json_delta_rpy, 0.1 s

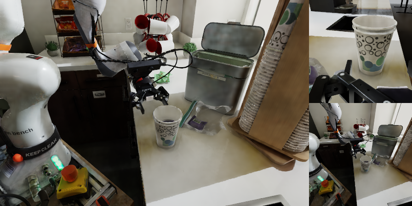R 306 -240 80, -51 -83 -22, -85 52 0, 89. Camera -80 -517 419, 68 49 -55, 59 -81 0

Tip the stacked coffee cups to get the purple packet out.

{"arm": {"position": {"x": -5.9, "y": -11.0, "z": -2.5}, "grip": 0.99}}
